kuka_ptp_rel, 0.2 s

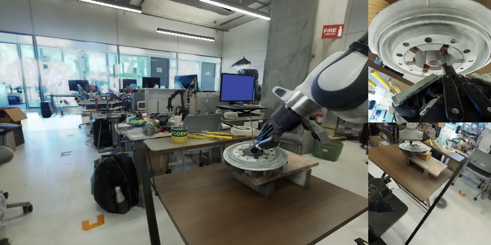R joints -35 44 36 -124 -11 188 -55, 664 83 156, 47 34 -81, -76 63 -17, 3. Camera 243 530 358, 89 -40 -20, -40 -91 2

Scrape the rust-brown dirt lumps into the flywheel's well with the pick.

PTP_REL {A1 -0.16, A2 -1.24, A3 0.65, A4 -0.18, A5 0.37, A6 -0.87, A7 0.50}
GRIP(0.3)
